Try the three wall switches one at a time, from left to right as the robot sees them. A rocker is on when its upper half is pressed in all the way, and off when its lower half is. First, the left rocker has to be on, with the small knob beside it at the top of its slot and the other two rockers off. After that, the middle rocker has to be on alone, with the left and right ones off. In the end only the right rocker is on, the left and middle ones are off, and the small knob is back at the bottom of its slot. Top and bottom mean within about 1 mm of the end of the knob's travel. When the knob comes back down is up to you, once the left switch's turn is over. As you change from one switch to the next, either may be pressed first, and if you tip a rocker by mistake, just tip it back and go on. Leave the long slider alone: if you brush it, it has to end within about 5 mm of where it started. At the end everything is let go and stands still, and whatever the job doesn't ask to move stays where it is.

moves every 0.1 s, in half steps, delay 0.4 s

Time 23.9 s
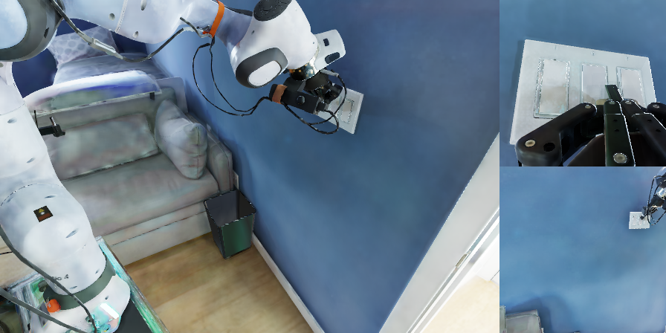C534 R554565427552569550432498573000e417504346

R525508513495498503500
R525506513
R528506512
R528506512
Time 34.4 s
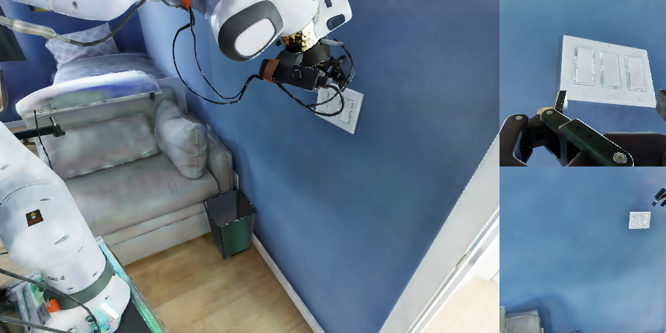C534 R546549409550571549431499573088e405501332

done
